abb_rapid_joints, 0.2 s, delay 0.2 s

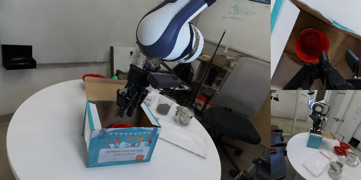R joints 14 32 -4 -119 19 151 -7, 572 116 177, -2 14 -99, -2 99 14, 38. Camera 270 496 499, 55 -72 -42, -69 -68 25
MoveAbsJ [13.6,32.1,-3.8,-119.3,18.8,151.0,-7.2], vmax, fine, tool0;
g_MoveTo 37.7;

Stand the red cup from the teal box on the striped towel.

MoveAbsJ [13.4,37.0,-2.8,-115.5,20.1,153.2,-6.8], vmax, fine, tool0;
g_MoveTo 38.7;
